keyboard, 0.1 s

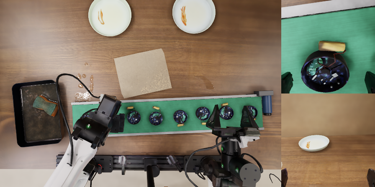R 297 563 -44, 4 5 100, 100 1 -4, 94. L -126 692 -98, 1 100 -1, 100 -1 -7, 82. Camera 749, 0 100 1, 100 0 0

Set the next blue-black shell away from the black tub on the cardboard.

L> a1 f2 w1
